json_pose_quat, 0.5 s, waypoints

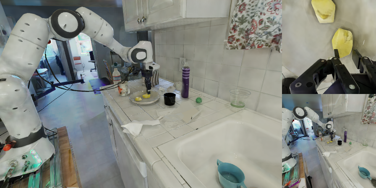R 695 74 256, 2 -1 -100, 46 89 0, 32. Camera 172 -698 614, 47 80 -37, 84 -53 -7
{"arm": {"position": [0.695, 0.074, 0.256], "rotation": [0.013, 0.236, 0.972, -0.001], "gripper": 0.032}}

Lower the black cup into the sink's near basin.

{"arm": {"position": [0.693, -0.011, 0.301], "rotation": [0.112, -0.072, 0.990, 0.036]}}
